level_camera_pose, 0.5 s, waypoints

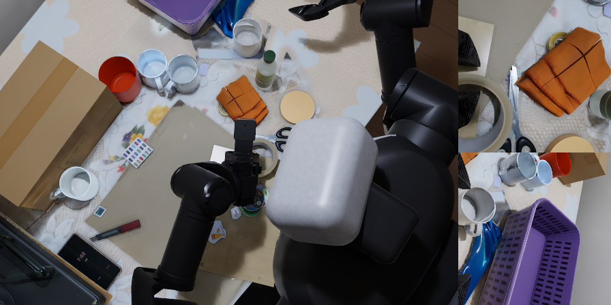R 143 1076 582, -80 59 14, 18 2 98, 92. L 33 1251 224, 4 91 42, 100 0 -8, 27. Camera 1290, 0 98 18, 100 0 0
R536769395420559514518502598092 L508813306504591542600500492027

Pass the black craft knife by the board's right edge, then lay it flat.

L507806306503591542600500492029
